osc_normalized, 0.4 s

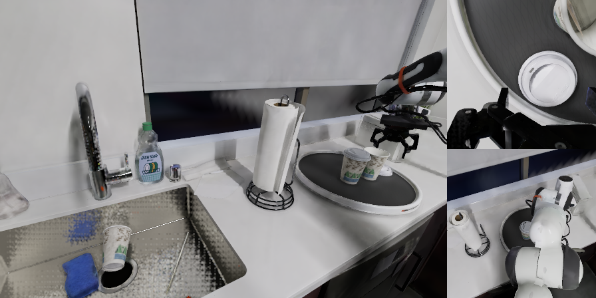R 618 -387 100, -5 -2 -100, 87 49 -6, 83. Camera 125 554 450, 85 -35 -40, -37 -93 5

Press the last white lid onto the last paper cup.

[0.001, -0.007, -0.034, -0.001, 0.002, 0.000, -1.00]
